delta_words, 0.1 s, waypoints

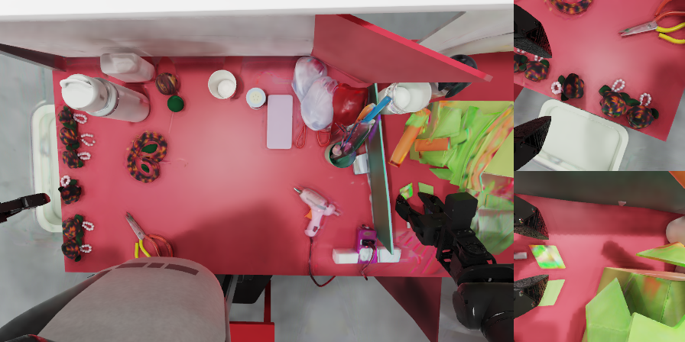R 380 823 -147, -5 92 39, 99 0 13, 48. L -577 702 -152, 5 100 -2, -94 4 -33, 78. Camera 848, -4 99 -10, 100 4 0

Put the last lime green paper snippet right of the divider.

R down 2 near 2 tipaway 0 open 1 L tipaway 0 open 1
